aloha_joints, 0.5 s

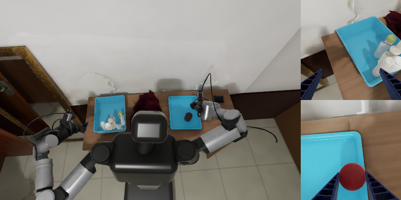R joints 77 -131 -50 -108 -38 20 -5, 464 -391 36, 64 1 -77, 1 -100 0, 46. L joints 66 49 69 -129 126 52 136, 239 428 218, 77 -28 -58, -34 -94 1, 103. Camera -195 -33 1263, 49 1 -87, 1 -100 0
[1.157, 0.856, 1.210, -2.254, 2.199, 0.904, 2.368, 1.00, 1.342, -2.282, -0.880, -1.884, -0.664, 0.349, -0.080, 0.44]

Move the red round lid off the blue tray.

[1.157, 0.856, 1.210, -2.254, 2.199, 0.904, 2.368, 1.00, 1.300, -2.275, -0.788, -1.786, -0.748, 0.229, -0.177, 0.01]
